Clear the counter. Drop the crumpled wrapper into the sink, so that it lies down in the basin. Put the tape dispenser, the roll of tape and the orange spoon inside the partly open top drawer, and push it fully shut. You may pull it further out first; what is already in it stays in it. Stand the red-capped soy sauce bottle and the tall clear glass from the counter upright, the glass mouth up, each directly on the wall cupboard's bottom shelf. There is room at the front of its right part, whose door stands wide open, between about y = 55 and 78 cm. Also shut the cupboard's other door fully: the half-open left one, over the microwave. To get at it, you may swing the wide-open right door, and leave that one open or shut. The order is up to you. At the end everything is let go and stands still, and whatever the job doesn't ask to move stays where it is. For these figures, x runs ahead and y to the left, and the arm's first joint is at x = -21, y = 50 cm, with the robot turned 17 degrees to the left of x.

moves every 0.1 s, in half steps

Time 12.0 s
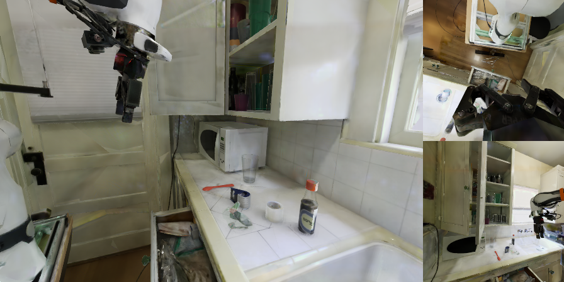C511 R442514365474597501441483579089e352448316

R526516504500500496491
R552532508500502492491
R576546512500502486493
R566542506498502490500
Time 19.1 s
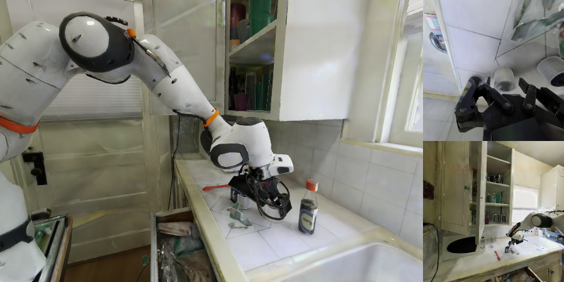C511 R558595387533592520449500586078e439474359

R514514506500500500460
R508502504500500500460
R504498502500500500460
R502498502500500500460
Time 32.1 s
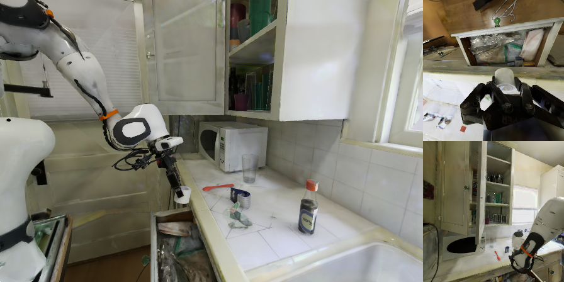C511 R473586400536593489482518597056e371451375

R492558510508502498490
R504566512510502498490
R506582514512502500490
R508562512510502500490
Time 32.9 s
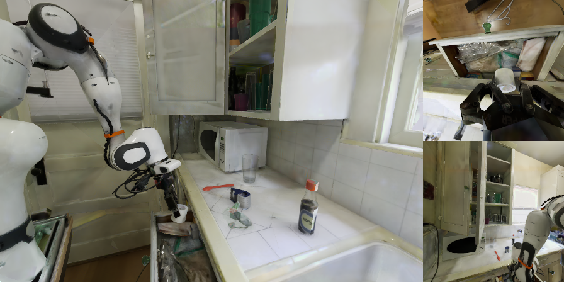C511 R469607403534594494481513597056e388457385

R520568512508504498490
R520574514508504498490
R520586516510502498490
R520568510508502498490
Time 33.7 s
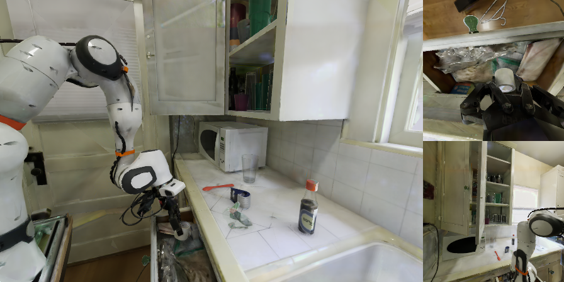C511 R471629405530595499481507598056e410472392

R524552506510500500490
R520544508510500500490
R516538510510500500490
R514532508508500500490
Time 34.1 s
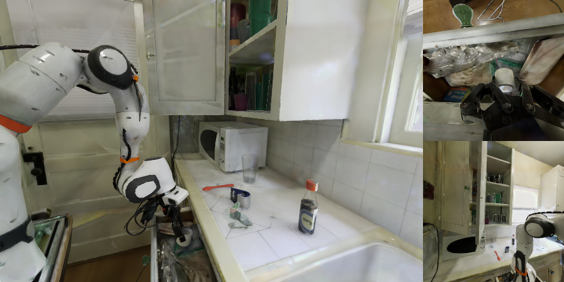C511 R473636406528596502481504598056e417477392

R514526506506500498490
R512522506506502498490
R510520506506502498490
R510520506506500500490
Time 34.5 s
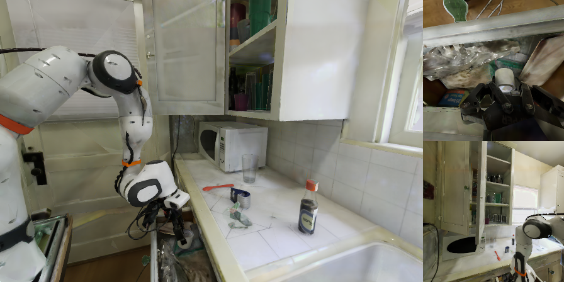C511 R474639406528596503481503598056e420480392

R510520504506500500490
R512514500506500498514
R510508500506502498514
R506508500504502498514
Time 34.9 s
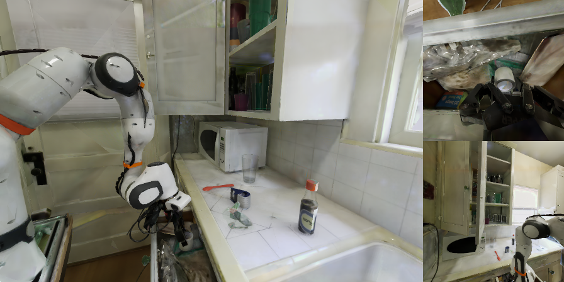C511 R475641407527596504481502598065e422482392

R504506500504500498509
R504504500
R504504500
R504504498
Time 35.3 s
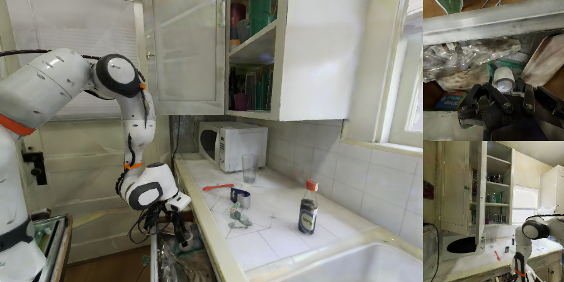C511 R475641407528596505481500598070e423482391

R502502498
hold
hold
hold
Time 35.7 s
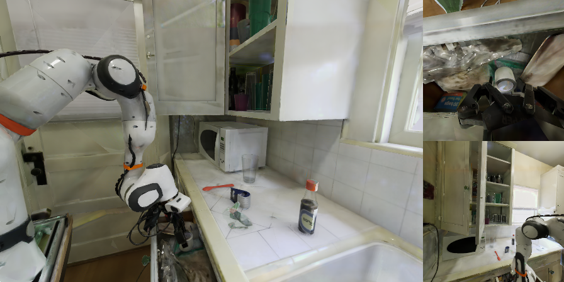C511 R475642407528596506481500598070e424482391

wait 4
R478466486498496508490
R454432474496494514490
R430436454492488528492
R410444436488482540500
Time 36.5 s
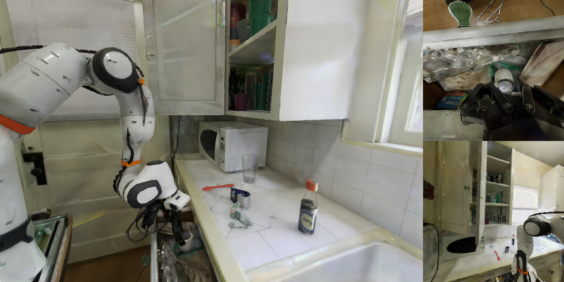C511 R471639405522597505477500597059e424478387

R426456444488486534500
R426466440490486532500
R416478440490486532500
R416484450492488528500
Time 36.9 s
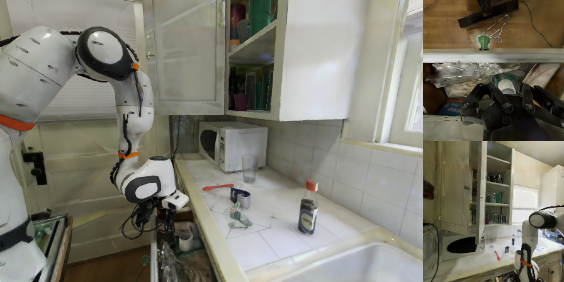C511 R462636398507600503470500595059e426471376

R414484454494492520500
R412482456494496512500
R402482458494496508500
R400480462496498506500
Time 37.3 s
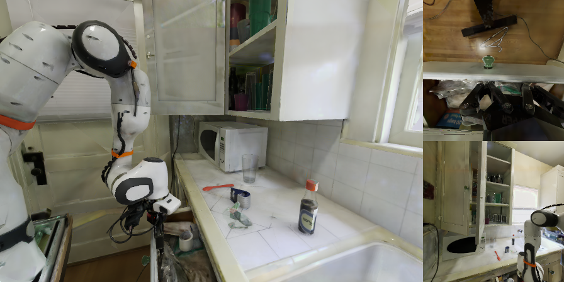C511 R452637393501600501467499595059e427469373

R400480462
R390482456
R436452470
R488422486496504502500
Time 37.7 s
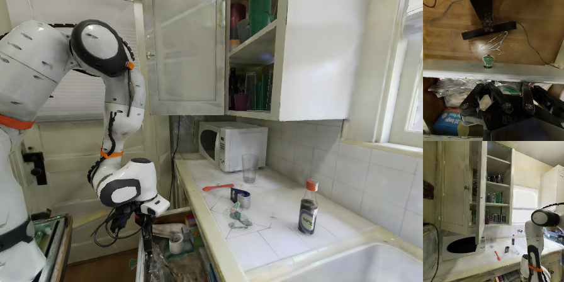C511 R443636390500600502465498594059e425468374

R534386498496504502500
R558362502496506502500
R566348498496504502500
R568346494
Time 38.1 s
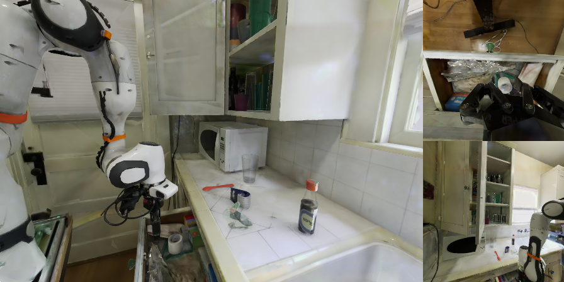C511 R452620393500600502467499594059e415455363

R540386488
R514428488
R490466490
R478488492498502506500
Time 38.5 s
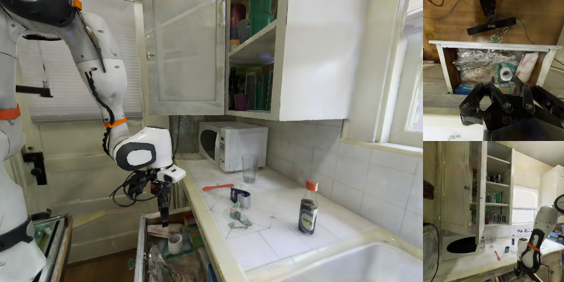C511 R459609392502600501466499594059e407449355

R476496490498502506500
R478496490498502506500
R482494490
R490492494
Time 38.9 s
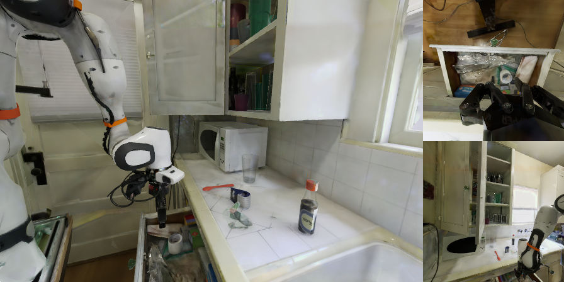C511 R456609392500600501467499594059e407449355

R496490496
R498492498
R500494500
hold
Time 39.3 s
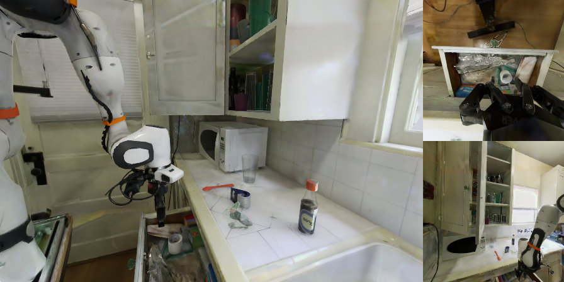C511 R456608391499600500467499594059e405448354

hold
hold
hold
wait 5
R526464508500500500484
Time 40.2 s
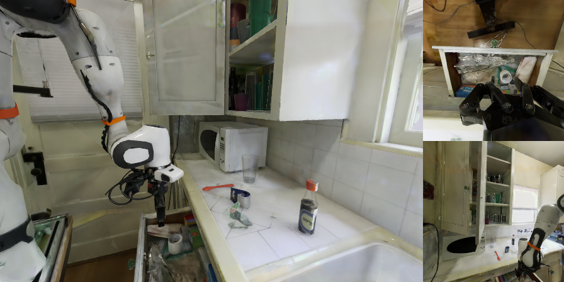C511 R456607391499600500467499594059e404447354

R552426516500502500484
R584394518500506500486
R606376516500510498500
R608394506500514498500
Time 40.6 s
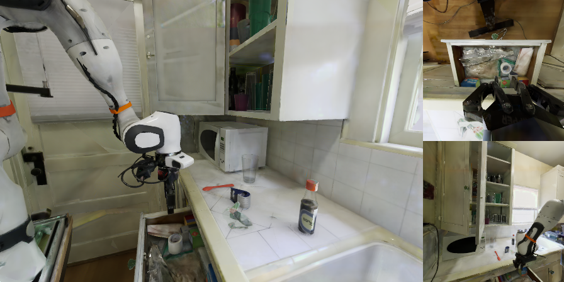C511 R464597393499600500470499595043e400445351

R604420494500516500500
R598446486500518500500
R572472488500514502500
R576484486498516502500
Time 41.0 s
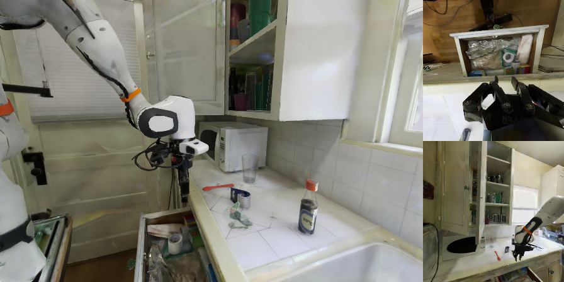C511 R478585392500600501477499597043e398444348

R582492484498520502500
R596494480498524502500
R582500484498522502500
R586502484498524502500
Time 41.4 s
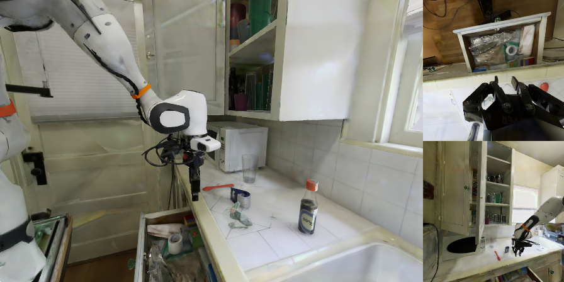C511 R489581388500600501486499599043e402446348

R590502484498528502500
R600500482498530502500
R584504484498526502500
R588504482498526502500
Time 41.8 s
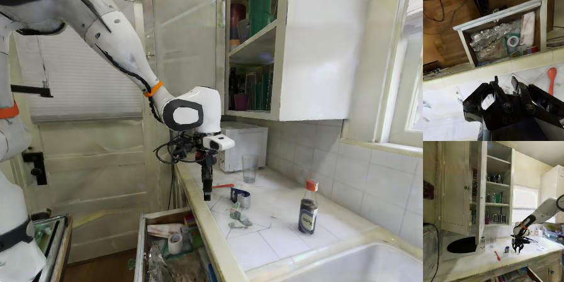C511 R500579385500600501497499600043e407447349

R592504482498528502500
R598502480498530502500
R586506484498526502500
R580508484496524502500
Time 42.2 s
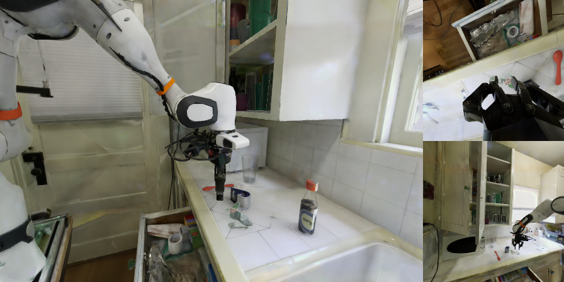C511 R509577382500600502507498600043e412450349

R570512488496520502500
R564512490496520502500
R558512490496518502500
R552512492496516502500
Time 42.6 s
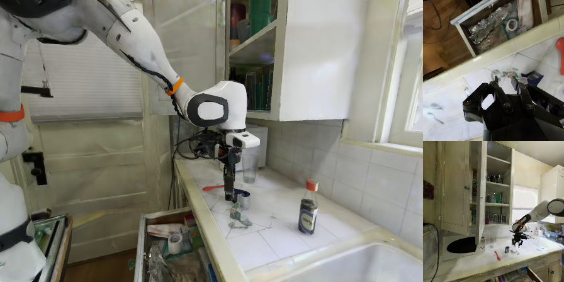C511 R517575379500600502514498599043e416452350

R546514492496514502500
R540514494498514500500
R538514494498512500500
R536514492496512500500
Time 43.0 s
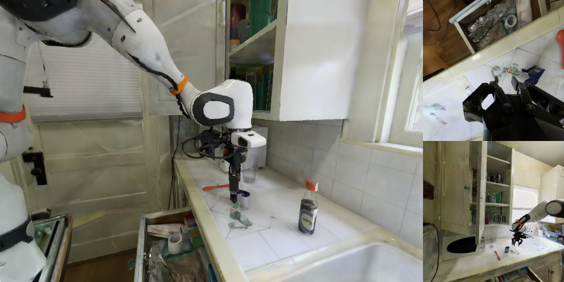C511 R521575379500600502518498598043e418453350

R534514492496512502500
R530516494496510502500
R526518496496510502500
R520518498496508502500
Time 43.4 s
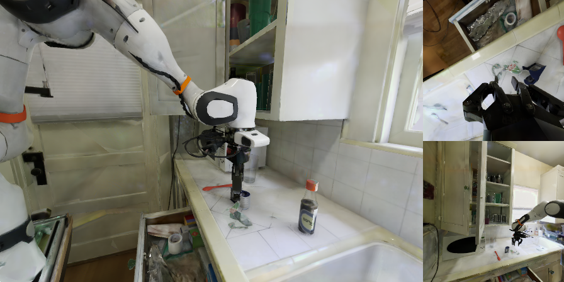C511 R523574378500600502519498598043e420454350

R518518498496508500500
R516518498496506500500
R516518498496506500500
R514516498496506500500
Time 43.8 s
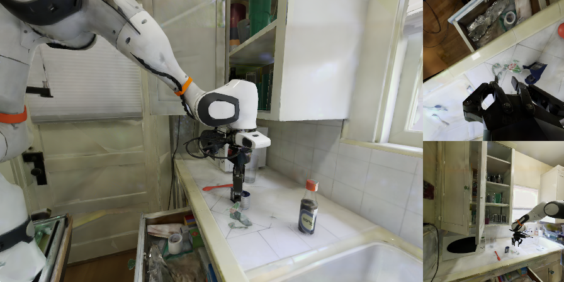C511 R524575378499600502522499598043e421455351

R512512500
R508506500
hold
hold
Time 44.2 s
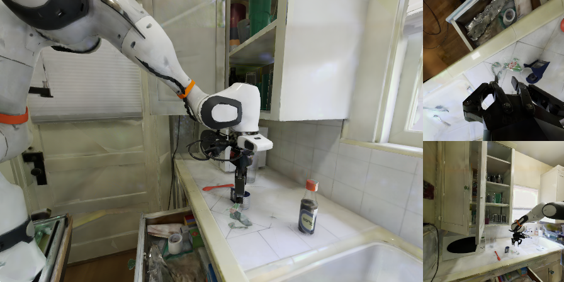C511 R525577378499600501523499597043e423456352

R498496498
R496496496
R496498496
R496498496
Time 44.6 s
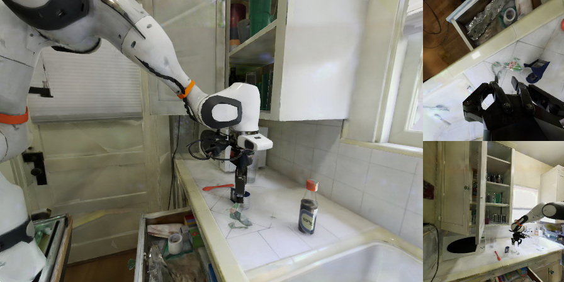C511 R526577378500600500523500597043e423456352

R496498498
R494498498
R494498498
R494498498
R494524498
R494550500
R494570500502502500500
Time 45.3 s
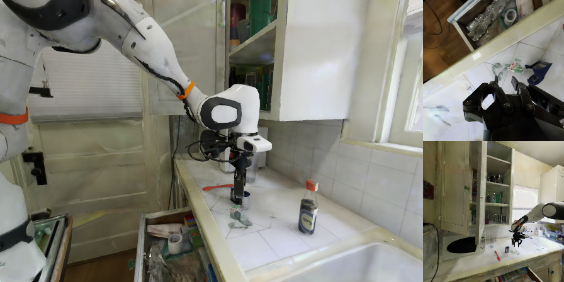C511 R524579377498600499523501597043e423457352

R502584502
R508582506
R510572508504504496500
R510558508504504496500
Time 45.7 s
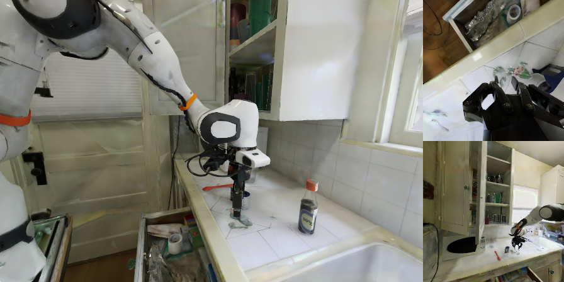C511 R524588377497600498523502597043e427460353

R510544510504504496500
R510530512504502496460
R512520512506502494460
R512514512506502494460
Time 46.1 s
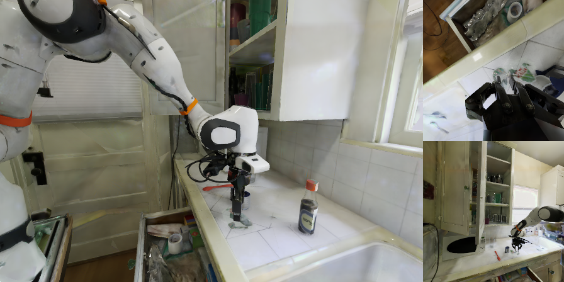C511 R523592377497600498524503597031e428461354

R512512510506502494468
R510512510506502496478
R510512510506502496487
R506512510504502496495
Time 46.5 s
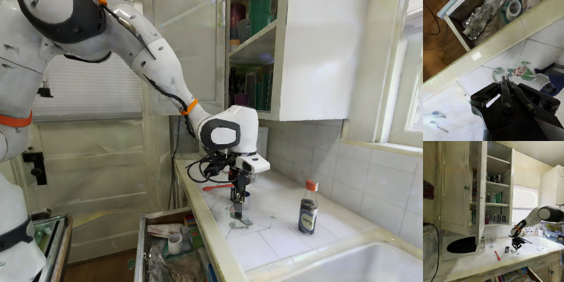C511 R525592377499600499524501597004e428461354

R504514508
R500514506
R498512504
R498512504
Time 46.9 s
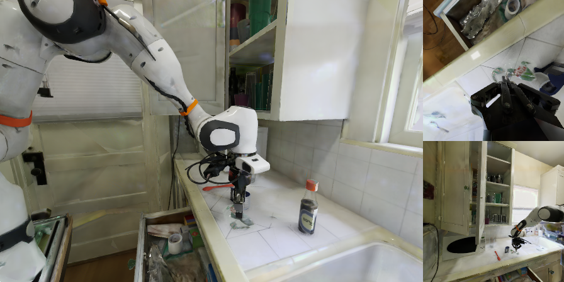C511 R525593378500600500525500597004e428461354

R498510504
R498510502
R494470502
R492432500
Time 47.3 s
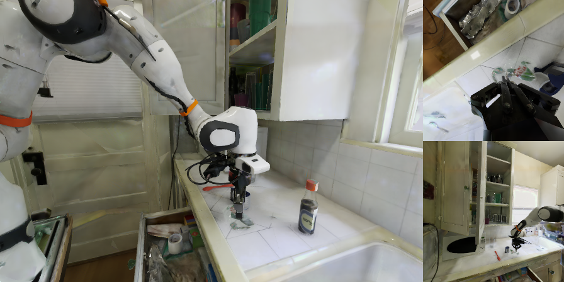C511 R525593378500600500525500597004e429462354

R490394500
R484364498
R482380494
R482408490
